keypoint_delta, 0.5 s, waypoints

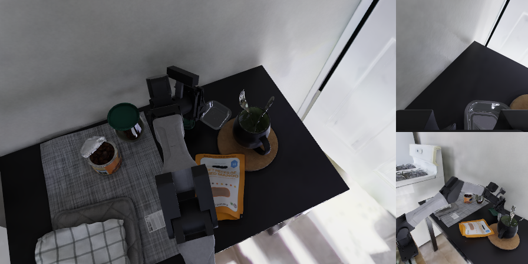R 11 749 494, 62 45 65, 78 -23 -58, 25. Camera 780, 0 88 48, 100 0 0

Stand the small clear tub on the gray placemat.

R501502497510500492489505508
